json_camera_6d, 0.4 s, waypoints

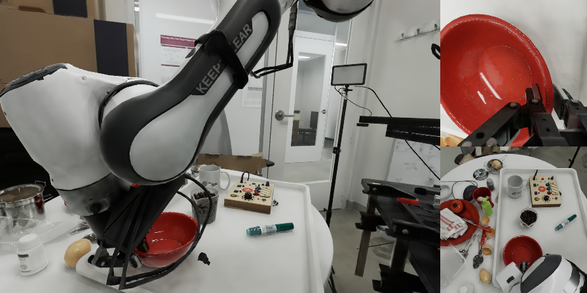R -155 210 408, 13 84 53, -37 53 -76, 14. Camera 336, 2 -98 -19
{"arm": {"position": [-0.155, 0.210, 0.408], "rotation": [0.918, 0.095, -0.385, -0.373, 0.534, -0.759], "gripper": 0.014}}

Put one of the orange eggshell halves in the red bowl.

{"arm": {"position": [-0.159, 0.176, 0.375], "rotation": [0.920, 0.091, -0.380, -0.368, 0.531, -0.764], "gripper": 0.036}}
